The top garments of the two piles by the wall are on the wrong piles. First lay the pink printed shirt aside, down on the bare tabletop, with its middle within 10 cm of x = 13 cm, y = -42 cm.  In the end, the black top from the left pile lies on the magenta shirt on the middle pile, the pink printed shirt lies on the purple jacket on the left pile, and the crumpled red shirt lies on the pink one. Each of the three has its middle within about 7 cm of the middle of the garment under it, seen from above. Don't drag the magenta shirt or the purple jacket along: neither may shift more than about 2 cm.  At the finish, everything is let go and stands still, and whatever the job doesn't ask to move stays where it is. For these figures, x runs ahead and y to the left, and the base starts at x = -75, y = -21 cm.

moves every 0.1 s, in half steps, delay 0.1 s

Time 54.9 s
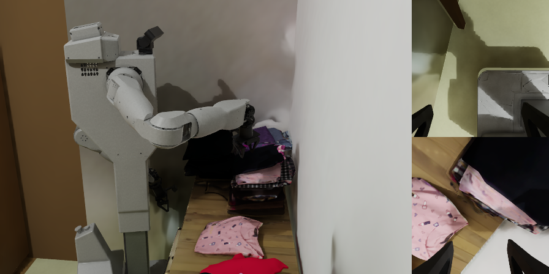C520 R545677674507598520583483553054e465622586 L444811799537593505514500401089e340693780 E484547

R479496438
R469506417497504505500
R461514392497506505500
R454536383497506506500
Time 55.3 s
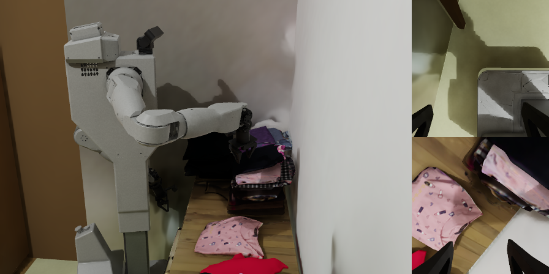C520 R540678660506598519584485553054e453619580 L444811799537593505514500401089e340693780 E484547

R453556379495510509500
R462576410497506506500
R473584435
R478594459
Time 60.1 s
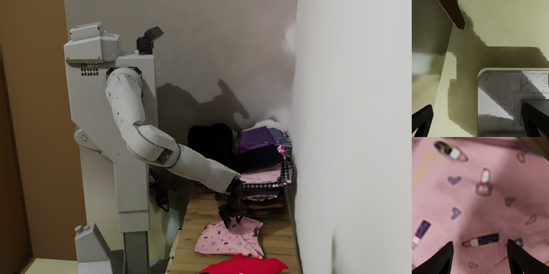C520 R530742639502598518584489553054e450632581 L445811798537593505513500401089e340693780 E484547

R495516505
R495518505
R500500500
R500500500
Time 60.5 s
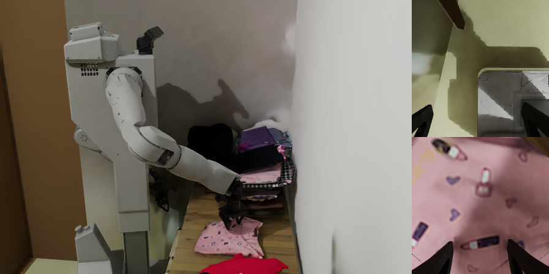C520 R531743639502598518584489553055e450632582 L445811798537593505513500401089e340693780 E484547

R498500500
hold
R498506500
R498512502
R499518504
R499518504
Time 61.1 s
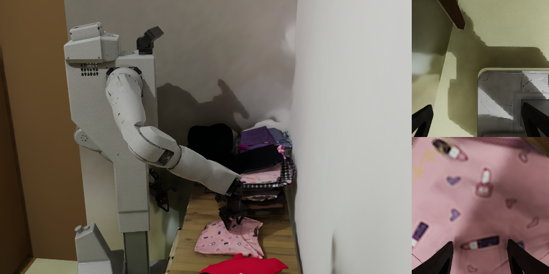C520 R531743639501598518584489554055e450633582 L445811798537593505513500401089e340693780 E484547

R498516502500500498460
R498516502500500498460
R499518504501502494460
R499516504501502496477
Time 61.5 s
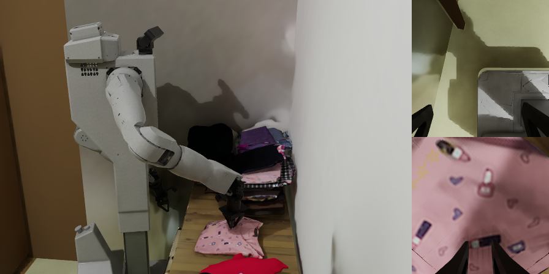C520 R531743639501598518584489554010e451633582 L445811798537593505513500401089e340693780 E484547

R494514501500502498491
R496514501500502498491
R494514501500502498491
R494514501
R496514501
R496514501
R494514501
R494514501
R496514501
R494514501
R494514501
R496514501
R494514501
R494514501
R494514501
R494514501
R494512501
R494514501
R494514501
R494514501
R494514501
R494514501
R494514501
R494514501
R494514501
R494514501
R494514501
R494514501
R500480498
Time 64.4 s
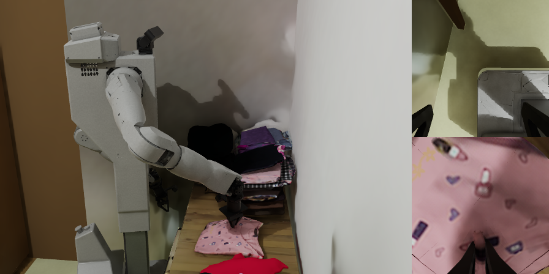C520 R531743639502598518583489554010e450633582 L445811798537593505513500401089e340693780 E484547

R503446493
R503408492
R501380492
R509364493
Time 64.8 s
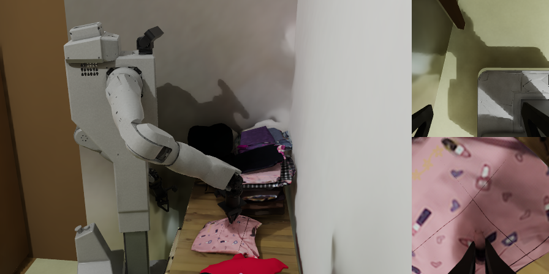C520 R529735639500598518584490554009e448629580 L445811798537593505513500401089e340693780 E484547

R509360493
R505360495
R503360495
R503360495
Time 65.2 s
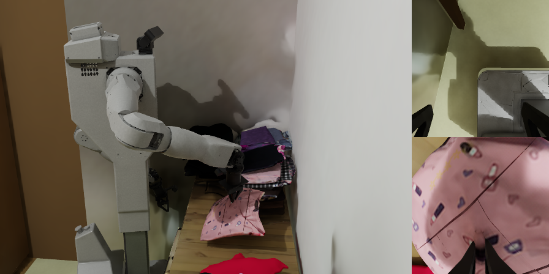C520 R530706638500598518584490554009e441618576 L445811798537593505513500401089e340693780 E484547

R503362495
R503362495
R504364497
R505364507
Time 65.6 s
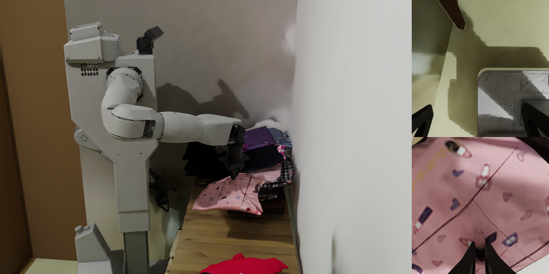C520 R530683638500598517584490554009e437612575 L445811798537593505513500401089e340693780 E484547

R506366517
R513382553
R520398582
R527436621501496496491
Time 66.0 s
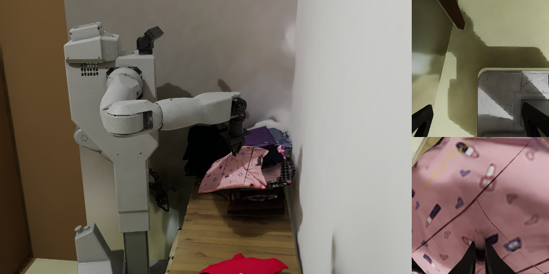C520 R532659641502599516585490551009e440611576 L445811798537593505513500401089e340693780 E484547

R528466639501494494491
R529484645501494494491e618562552
R527490648501494496491e622564562
R530496655e630564577
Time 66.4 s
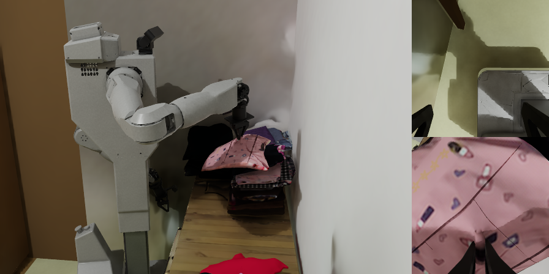C520 R539651667507598517583485553009e460619583 L445811798537593505513500401089e340693780 E484547

R528506670500496500491e638556592
R534498689502496498491e648544607
R540492698501496494491e652530618
R543484704501496492491e652514630
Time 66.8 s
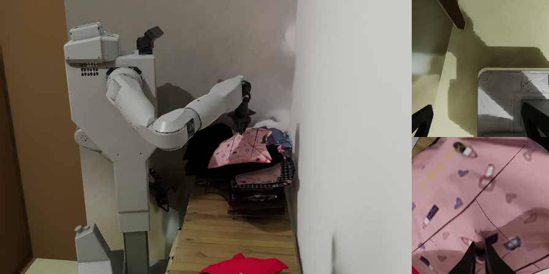C520 R542655687505599516583487554009e477626594 L445811798537593505513500401089e340693780 E484547

R546478712501496492491e651500640
R545480718501496492491e649488653
R545480724501496492491e644476664
R546480730499496492491e639466672
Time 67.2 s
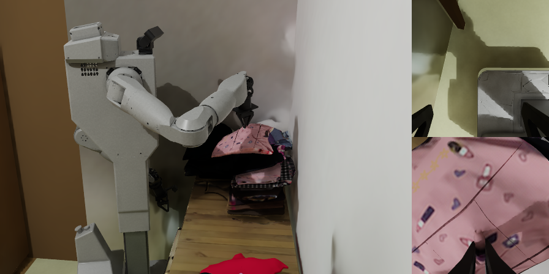C520 R547655710506599516583486554009e493628610 L445811798537593505513500401089e340693780 E484547

R547478734499498490491e631458684
R550478739499498490491e624450693
R550478743499498490491e613446702
R549480748499498490491e605442714
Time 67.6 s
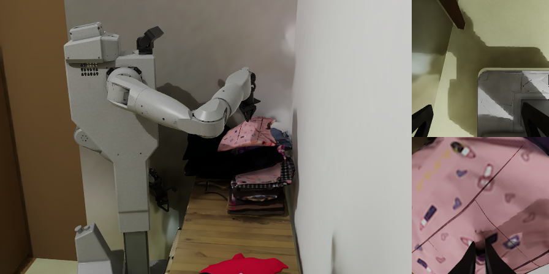C520 R553655734508598516582485555009e507625628 L445811798537593505513500401089e340693780 E484547

R550480754499498490491e592440723
R548480758499496490491e581440733
R549480764499496490491e569440745
R550482770499496490491e556442755
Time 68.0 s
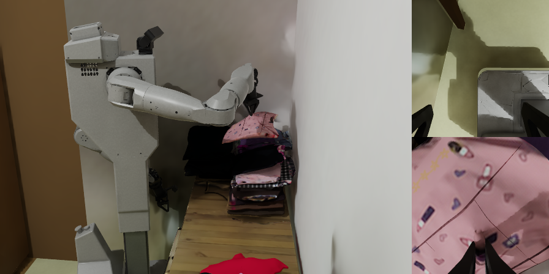C520 R558654754510598515582483555009e516621646 L445811799537593505513500401089e340693780 E484547

R548486774499498490491e541446765
R545506764499498490491e526460759
R544526754499498490491e511474753
R534562715499498490491e500502714
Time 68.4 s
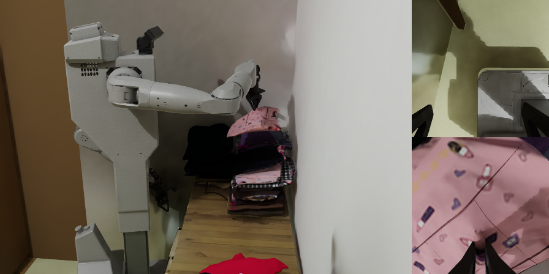C520 R564654776513598515581481555009e521618667 L445811799537593505513500401089e340693780 E484547

R525594678499498492491e492526677
R515610633499498494491e488542633
R505614590e484552591
R492604546e486552546
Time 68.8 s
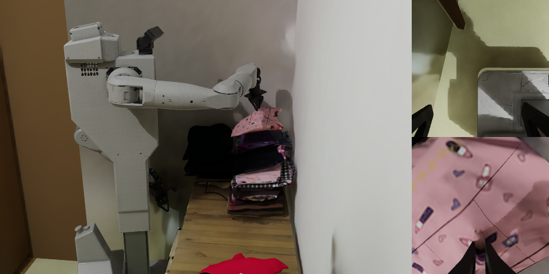C520 R570668801518597516580476555009e521621688 L445811799537593505513500401089e340693780 E484547

R489574510
R503548494
R507532495
R504536497
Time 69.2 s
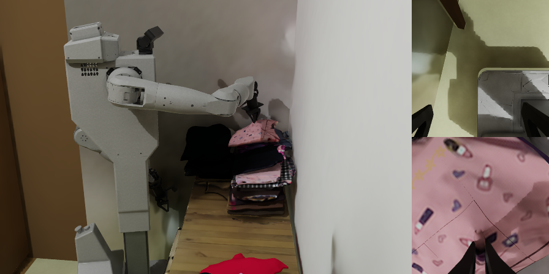C520 R568681803516597515579478557009e520629694 L444811799537593505514500401089e340693780 E484547

R500536498
R498524498
R500508498
R501502496
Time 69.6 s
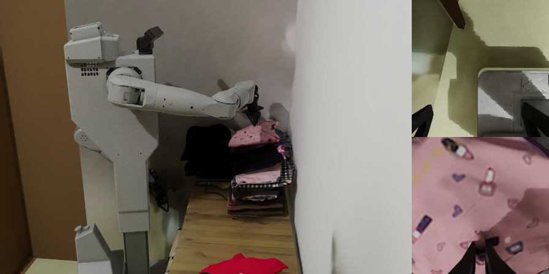C520 R568685803516597516579477556009e519632694 L444811799537593505514500401089e340693780 E484547

R501500496
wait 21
R500496500500500500523
R500498500500500500523
R500498500500500500518
R496498499
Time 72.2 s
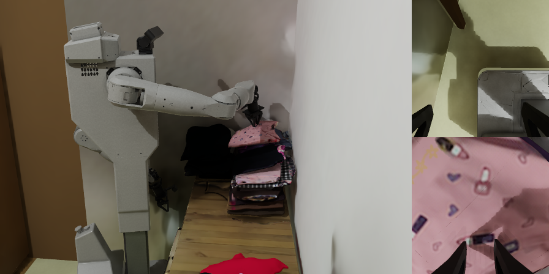C520 R569685803517597517579476556030e519632694 L444811799537593505514500401089e340693780 E484547

hold
hold
hold
R497466494500500500511
R494436489500500500511
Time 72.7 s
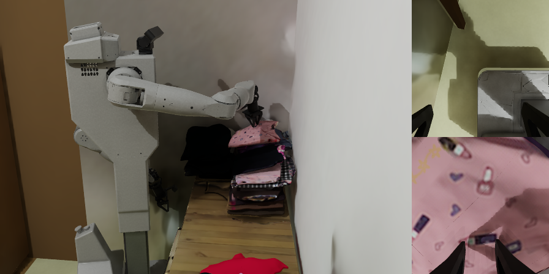C520 R568685803517597516579477556032e519631693 L444811799537593505514500401089e340693780 E484547

R492406457500500500521
R497384436501500496516
R496408396503500495508
R494446370503502495500
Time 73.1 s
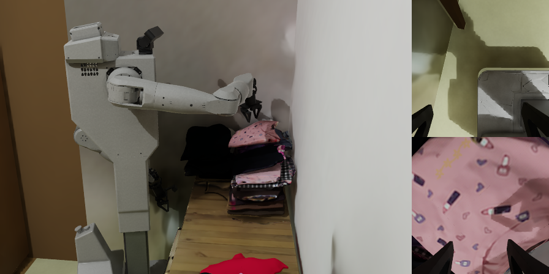C520 R564673794515598514579480558054e521626683 L444811799537593505514500401089e340693780 E484547

R483482349e489498344
R475500334e477504334
R472498326e464504327
R471492318e453498319
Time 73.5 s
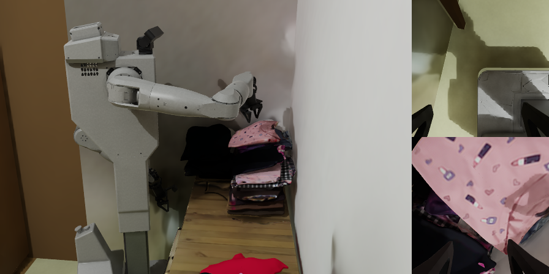C520 R561669770515598515579479557054e519624659 L444811799537593505514500401089e340693780 E484547

R470490306e440496312
R466490297e425494306
R463488287e408492301
R460490277e392490297
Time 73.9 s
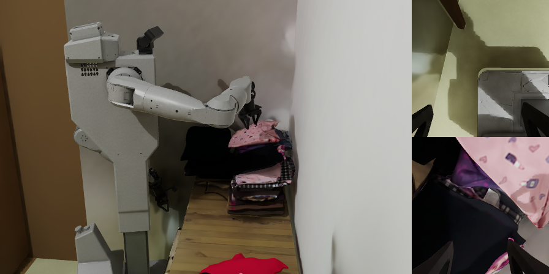C520 R557670747516598514580479557054e512624638 L444811799537593505514500401089e340693780 E484547

R456492268e375488293
R455492258e357486291
R451496246e336484292
R451498246e326482302
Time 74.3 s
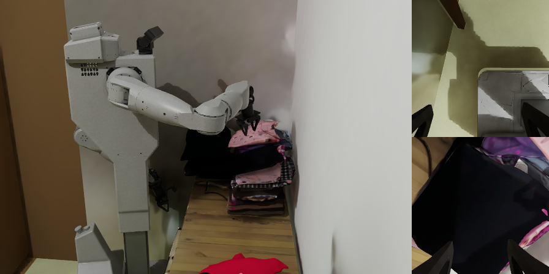C520 R553671725515598514580480557054e502624618 L444811799537593505514500401089e340693780 E484547

R456498282e344482332
R456502280e335480339
R461500316e355482368
R462502313e348478375
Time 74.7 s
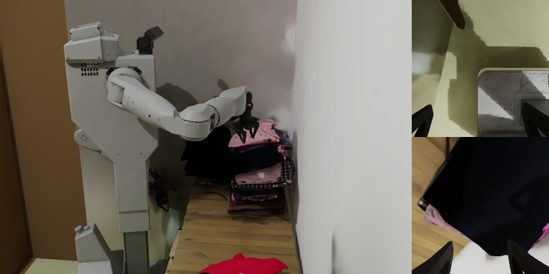C520 R549672703515598514580480557054e487623602 L444811799537593505514500401089e340693780 E484547

R469502349e374480402
R470506337498500498500e371476411
R470512326494500501500e368474419
R471518318486500504500e378474432
